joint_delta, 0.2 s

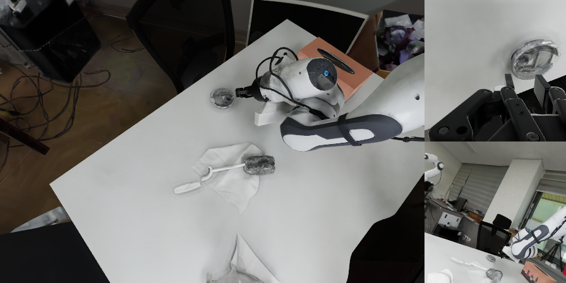R joints -1 64 -1 -83 -19 184 43, 827 13 85, 59 -1 -81, 33 92 23, 31. Camera 497 403 722, 35 -27 -89, -61 -79 0

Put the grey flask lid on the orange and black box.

R477536523540485512471501
